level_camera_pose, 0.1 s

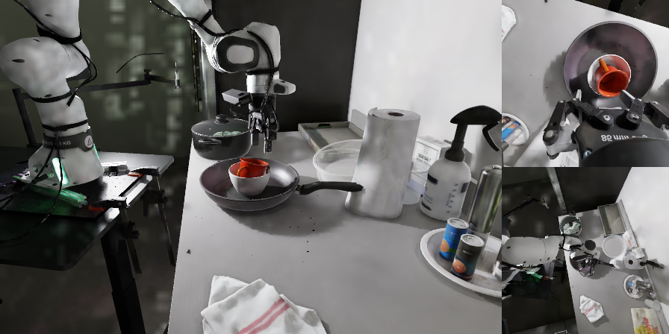R 26 350 904, -3 100 -9, -38 7 92, 88. Camera 503, -1 41 91, 100 1 0
R506587476497600491462507592088

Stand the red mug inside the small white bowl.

R499576475498600498460501592088
